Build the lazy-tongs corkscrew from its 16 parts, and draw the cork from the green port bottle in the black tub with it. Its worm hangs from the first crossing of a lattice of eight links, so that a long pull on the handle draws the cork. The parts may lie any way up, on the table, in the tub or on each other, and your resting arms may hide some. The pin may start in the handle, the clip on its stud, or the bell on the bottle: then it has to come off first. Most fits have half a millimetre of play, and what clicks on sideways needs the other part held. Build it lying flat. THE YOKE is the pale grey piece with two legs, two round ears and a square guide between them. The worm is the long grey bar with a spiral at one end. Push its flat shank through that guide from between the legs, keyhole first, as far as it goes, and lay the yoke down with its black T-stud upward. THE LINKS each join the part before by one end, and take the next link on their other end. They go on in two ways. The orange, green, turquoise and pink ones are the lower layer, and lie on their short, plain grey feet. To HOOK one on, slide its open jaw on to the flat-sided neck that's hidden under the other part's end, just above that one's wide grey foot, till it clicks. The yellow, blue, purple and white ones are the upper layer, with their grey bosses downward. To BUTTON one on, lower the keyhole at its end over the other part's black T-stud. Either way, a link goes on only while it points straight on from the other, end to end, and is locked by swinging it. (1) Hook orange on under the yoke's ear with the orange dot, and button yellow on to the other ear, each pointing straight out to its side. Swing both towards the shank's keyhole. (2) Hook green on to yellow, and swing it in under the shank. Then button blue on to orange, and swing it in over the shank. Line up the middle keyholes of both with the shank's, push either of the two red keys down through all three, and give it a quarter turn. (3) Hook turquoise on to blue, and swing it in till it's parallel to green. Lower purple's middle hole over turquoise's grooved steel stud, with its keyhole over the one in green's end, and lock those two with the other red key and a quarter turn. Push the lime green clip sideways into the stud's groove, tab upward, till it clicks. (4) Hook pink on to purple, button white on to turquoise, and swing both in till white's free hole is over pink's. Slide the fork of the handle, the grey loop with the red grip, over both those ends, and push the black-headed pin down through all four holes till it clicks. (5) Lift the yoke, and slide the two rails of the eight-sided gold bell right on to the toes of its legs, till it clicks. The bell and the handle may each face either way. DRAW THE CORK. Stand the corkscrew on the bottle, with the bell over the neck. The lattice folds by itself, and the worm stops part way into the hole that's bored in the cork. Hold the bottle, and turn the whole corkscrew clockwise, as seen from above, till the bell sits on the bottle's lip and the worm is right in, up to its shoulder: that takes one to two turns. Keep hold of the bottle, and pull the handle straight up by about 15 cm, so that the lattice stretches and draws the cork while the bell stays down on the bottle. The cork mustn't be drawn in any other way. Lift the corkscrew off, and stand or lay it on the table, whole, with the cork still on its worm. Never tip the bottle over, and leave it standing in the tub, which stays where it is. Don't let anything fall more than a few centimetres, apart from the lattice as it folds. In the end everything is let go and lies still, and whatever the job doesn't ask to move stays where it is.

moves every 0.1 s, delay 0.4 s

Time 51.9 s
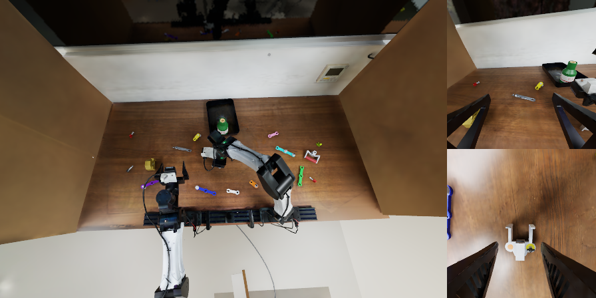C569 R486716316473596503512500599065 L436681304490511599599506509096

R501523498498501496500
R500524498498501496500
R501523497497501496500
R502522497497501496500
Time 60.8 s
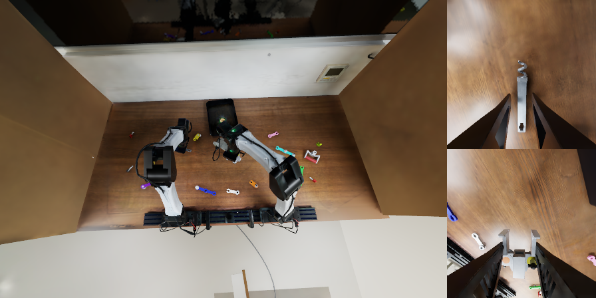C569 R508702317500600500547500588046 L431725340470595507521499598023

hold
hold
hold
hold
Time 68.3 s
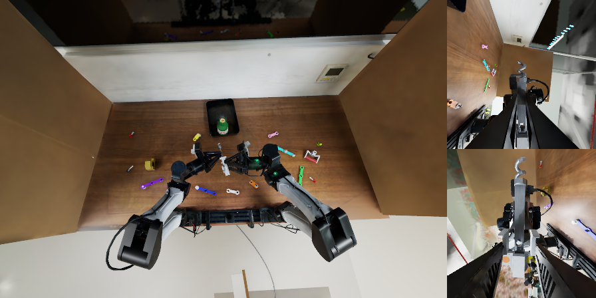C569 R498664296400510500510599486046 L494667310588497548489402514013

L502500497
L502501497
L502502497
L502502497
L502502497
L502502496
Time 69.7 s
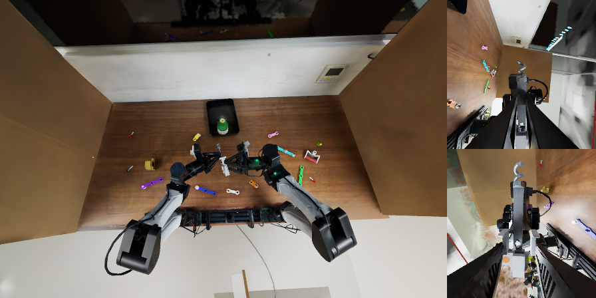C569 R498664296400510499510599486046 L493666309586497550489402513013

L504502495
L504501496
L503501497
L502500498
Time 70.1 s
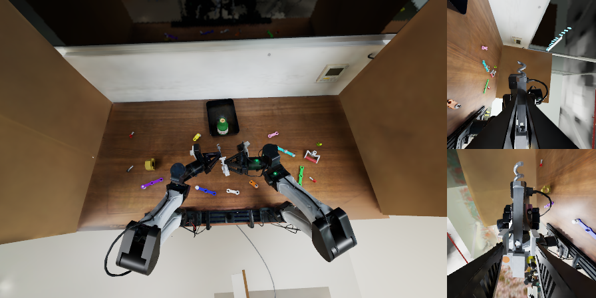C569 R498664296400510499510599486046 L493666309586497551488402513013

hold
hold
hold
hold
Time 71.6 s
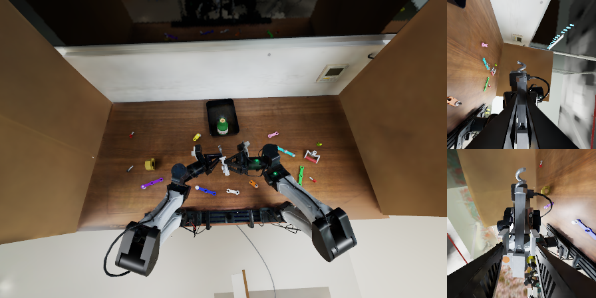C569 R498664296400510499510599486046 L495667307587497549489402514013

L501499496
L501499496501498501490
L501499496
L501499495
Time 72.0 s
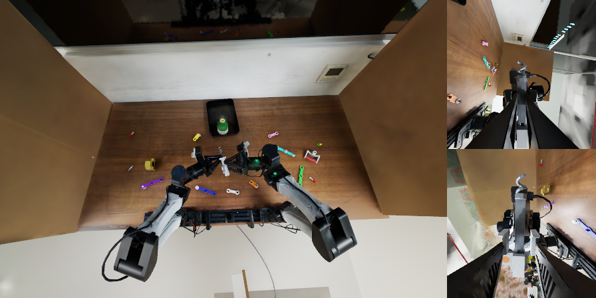C569 R498664296400510499510599486046 L495666305587498549489402514013

L501499495
L501499494
L501499494
L500499497
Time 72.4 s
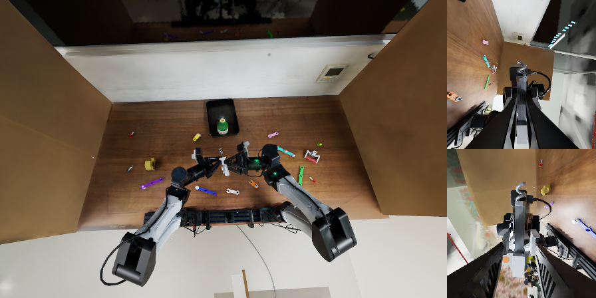C569 R498664296400510499510599486046 L495666303588498548490402515013

L500499497
L501499495
L501499495
L500499497
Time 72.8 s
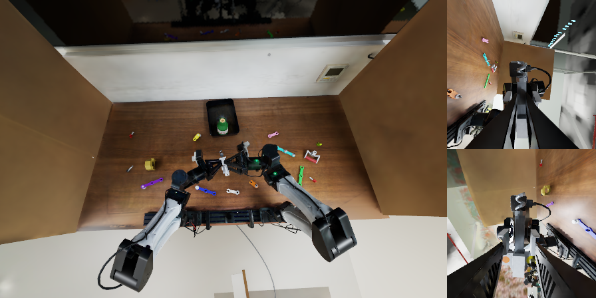C569 R498664296400510499510599486046 L496666300587498549490401514013

R500501502
R500501502
R500501502
R500501502
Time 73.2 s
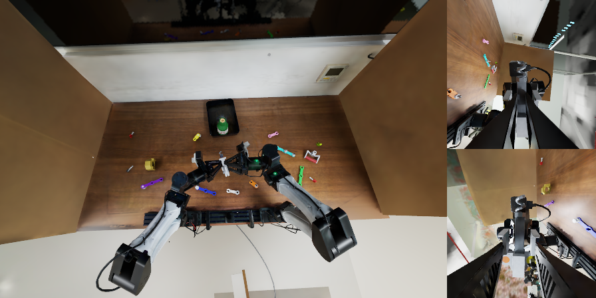C569 R498664295400510498510599486046 L496665299586499551490401514013

R501501502
R501501502
R501501502
R500501502
R500501502
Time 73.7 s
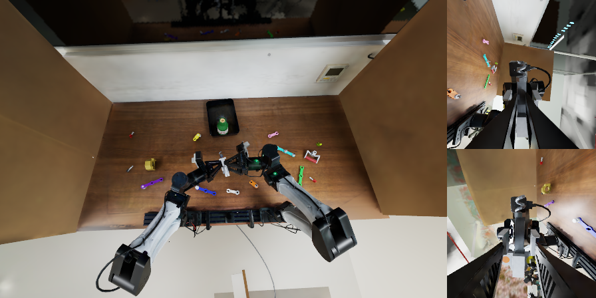C569 R498664295400510497510599486046 L496665299586499551490401514013

R501501502
R501501502
R500500502
R500500503
R500500503
R500500502 L501499500500500500514
R500500502 L501499500500500500505
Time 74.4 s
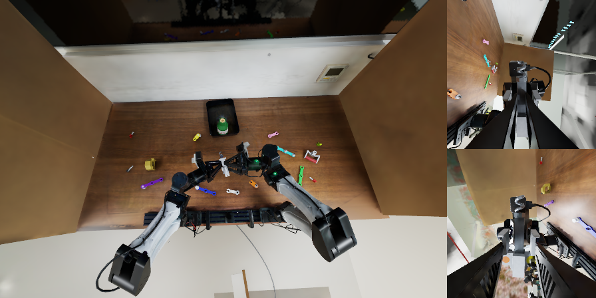C569 R498664295400510497510599486046 L496666299586499551490401513013

hold
R499498494500496501490
R499498491500494501490 L500501502
R499498491500494501490 L500501502
R499498491500494501490 L500501502
R499498493500495501490 L500501502
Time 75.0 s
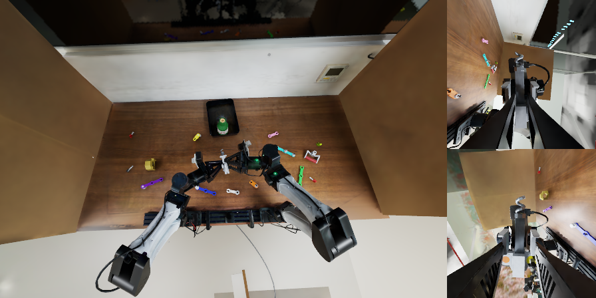C569 R498665298401511504510599486046 L496665298586498550490401513018

R499498494500496501490 L500500502
R499498497
R499498498
hold
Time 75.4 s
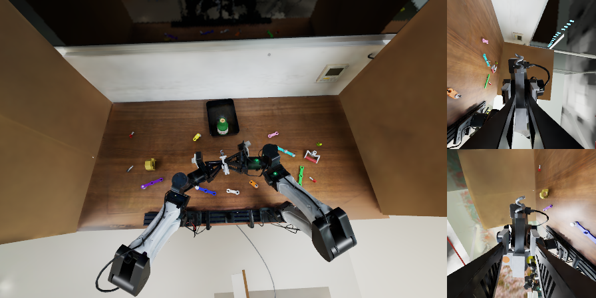C569 R498665297401511502510598486046 L496665298586498550491401513018

hold
R500498501
R500498501
R500498501
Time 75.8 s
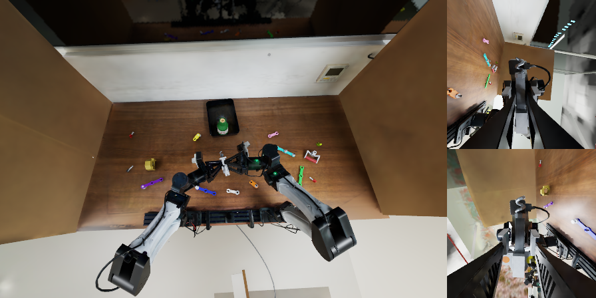C569 R498665296401510499510598486046 L496666298587499550491401514018

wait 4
L495499499
L490499498
L484500501501499500500
L479502506
L482508518
L488511527499503500500
L493515530497504500500
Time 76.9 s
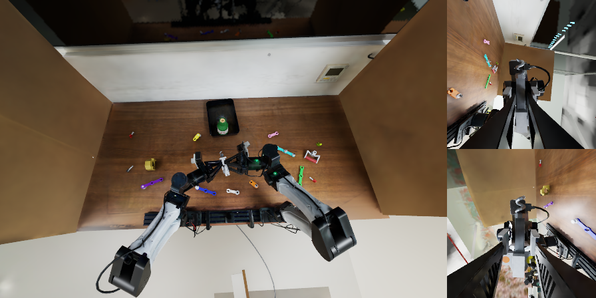C569 R498665296401510499510598486046 L495665299586499551491401514018

L500509532498505500488
L506503533500505500488
L513500525500504499500
L518498514
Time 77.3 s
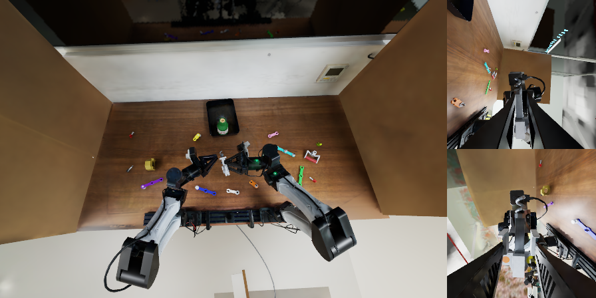C569 R498665296400510499510599486046 L489667307584498554490401512018

L514496500
L507495495
L502495492
L501495489
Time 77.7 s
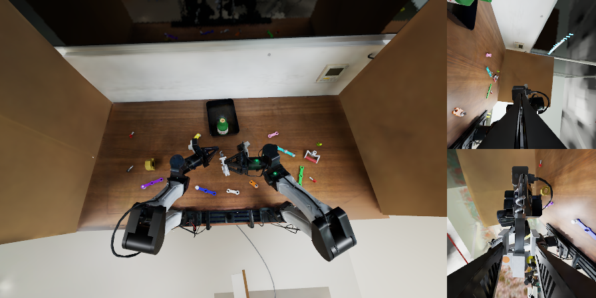C569 R498665296400510499510599486046 L491670318586499551491401514003

L501498486
L501502484
L502505482
L503505481
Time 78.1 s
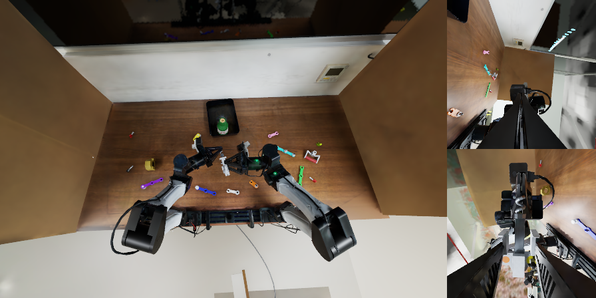C569 R498665296400510499510599486046 L495668317587498550490401513003

L504505480
L505505478498502500500
L506505477498503500500
L506505476498504500500
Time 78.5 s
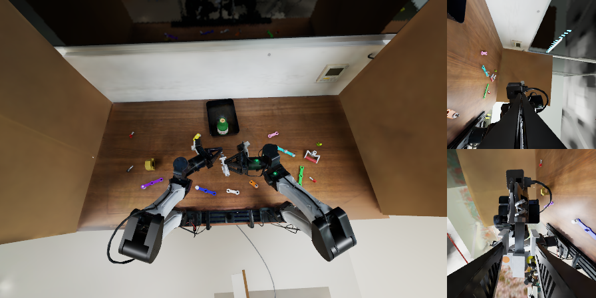C569 R498665296400510499510599486046 L495666315585497553490401512003

L507505475498505500500
R500501502 L508505474498506500500
R500501502 L508506476499506500500
R500501502 L508507478499507500500
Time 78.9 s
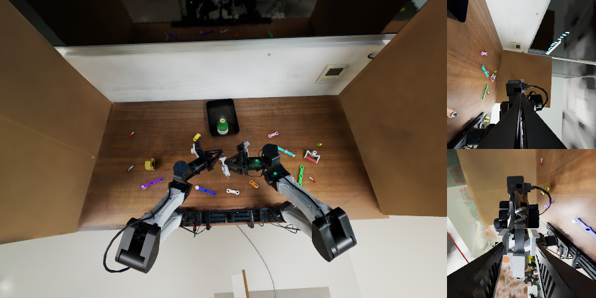C569 R498664295400509498510599486046 L495665312583498556489401512003

R500501501 L508508479498507500500
L508508478498507500500
L508507478498507500500
L508507478498507500500
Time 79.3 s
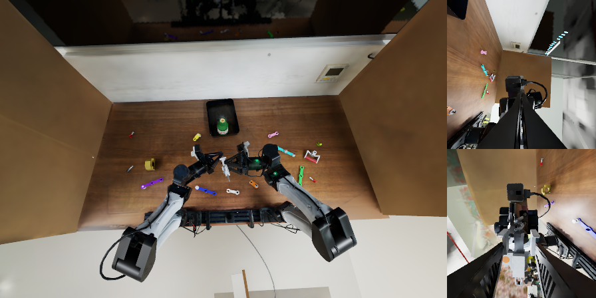C569 R498664295400509498510599487046 L495664309582497557489401511003

R500501502 L509507477498508500500
R500502503 L510507476498509500500
R500502503 L510507477499510500500
R500502502 L510507479499510500500
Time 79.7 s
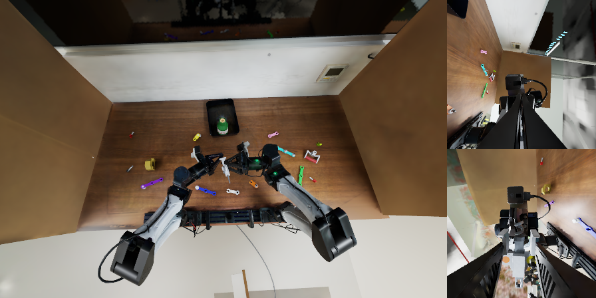C569 R498664295400509497510599487046 L495664307582497558489401511003

L509508482498509500500
L508508483498509500500
R500501498 L507508483498509500500
R500501498 L507508483498509500500
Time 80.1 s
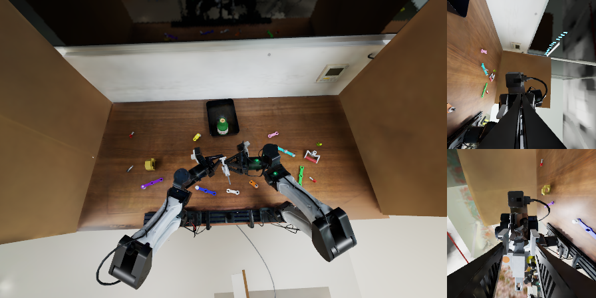C569 R498664296400510499510599487046 L496664306581497558489401511002

R500501498 L507507486498508500500
L506506489498506500500
L503504494499503500500
L503504494499503501500
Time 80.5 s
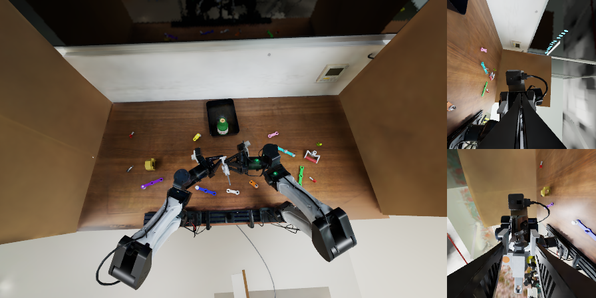C569 R498664296400510500510599486046 L496664304582497557489401511002

L503504495499503501500
L503504496499503501500
L503504496
L503504497
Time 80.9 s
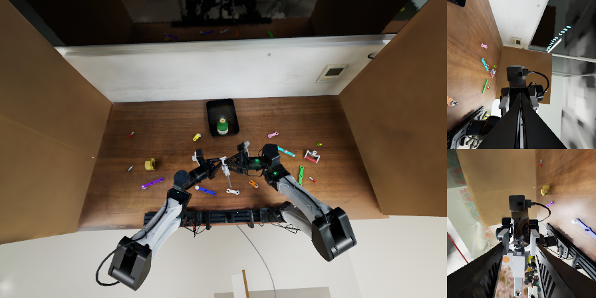C569 R498665296400510499510598486046 L497665302584497554489401512002

L503504497
L503504497
L503504497
L503504497
L503504497
L503504497
L503504497
L496505498
L489505498
L478506499
L469507502499499501500
L476505504499497501500
R500500498 L483498509501494500500
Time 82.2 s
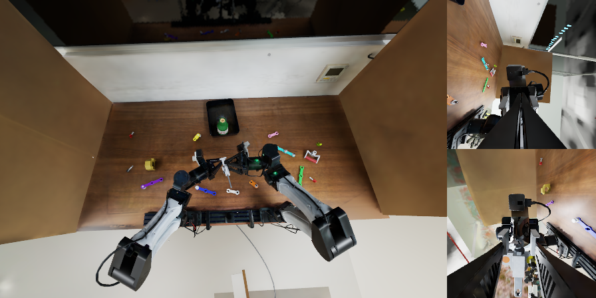C569 R498665295400510497510598486046 L497665302585497552489401512002

R501505502502498496490 L487496512501492500500
R502510507503498492490 L486497517501489500500
R502515515508497487490 L485496519501488500500
R502515521514496484490 L485496520501487499500
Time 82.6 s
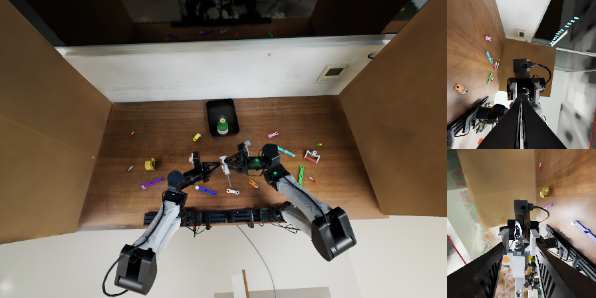C569 R498665297401510501510599486046 L492668298590499544492402515002

R501517524519494482490 L488496518501488499500
R501517525523493482490 L491496514501490500500
R501518526523493482490 L493497512501492500500
R502520526521493481490 L494497509501494500500
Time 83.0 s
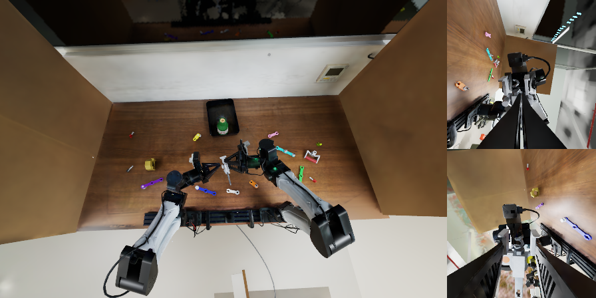C569 R499671299403523499523595478046 L492668297590499543492402516002

R502522526519493480490 L497497506501496500500
R502524526517493479490 L499497503
R503525526516494478490 L500497501
R502525524514494478490 L501497500
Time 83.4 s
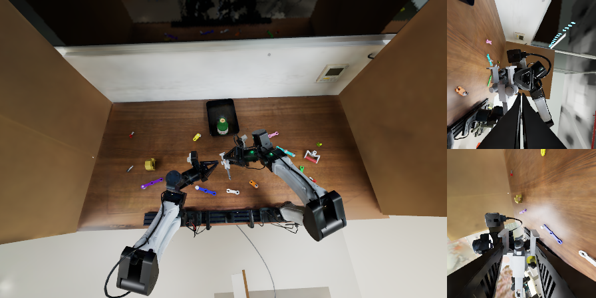C569 R499678307411545498545589490046 L490668300587499549491402515002

R502526523513494478490 L501497499
R502526523512494477490 L501497499
R503527523511495477490 L501497499
R503527523510495476490 L501497499
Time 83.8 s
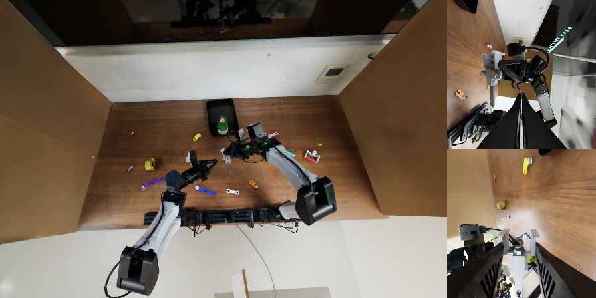C569 R501686316424565502565576503046 L489668301586499552490402515002

R504527523510495476490 L501497499
R505527523509495476490 L501498500
R505527523509496476490 L501498500
R506527523509496475490
